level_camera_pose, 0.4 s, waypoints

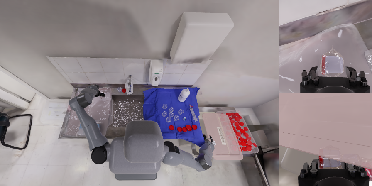R 828 1528 208, 36 83 42, 30 33 -90, 54. L -418 1247 638, 1 94 35, 96 9 -27, 68. Camera 1637, 2 88 47, 100 -2 0
R707882302536583542530533410054 L395812409501594535596509473068

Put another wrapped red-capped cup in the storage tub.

R708885302536583542530533410052 L396812410501594535596509473068
